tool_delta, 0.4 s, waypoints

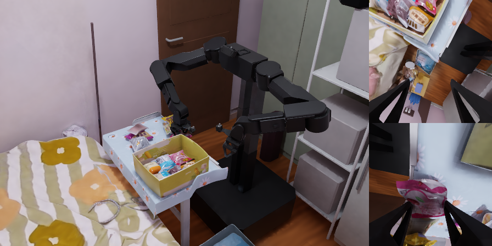R -23 1193 1616, -2 100 4, -70 1 -72, 62. L 220 1043 1293, -23 97 12, 47 0 88, 84. Camera 1241, 0 56 83, 100 0 0

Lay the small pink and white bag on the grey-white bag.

R501502464498501499498 L501500500500500499502
